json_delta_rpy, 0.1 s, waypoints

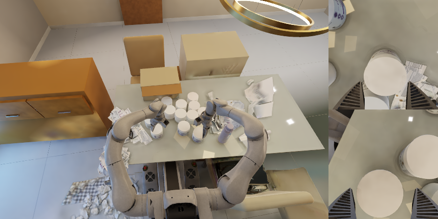R 524 -241 111, -5 15 -99, 92 39 2, 119. L 583 99 127, 12 13 -98, -73 69 0, 87. Camera -80 48 1338, 56 -2 -83, -7 -100 -2

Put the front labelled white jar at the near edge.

{"right": {"position": {"x": -5.9, "y": -2.8, "z": -27.0}, "rotation": {"roll": -0.1, "pitch": 0.4, "yaw": 0.2}, "grip": 1.00}, "left": {"position": {"x": -0.9, "y": 1.9, "z": -12.6}, "rotation": {"roll": 0.3, "pitch": -0.1, "yaw": 0.0}, "grip": 1.00}}
